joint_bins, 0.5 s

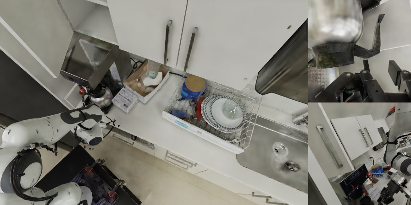R joints 66 7 -36 -148 133 130 -149, 423 365 193, 36 84 -39, -88 45 16, 36. Camera 338 -293 1185, 34 29 -89, 64 -77 -1

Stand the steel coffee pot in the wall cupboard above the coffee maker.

129 139 135 125 157 109 113 104
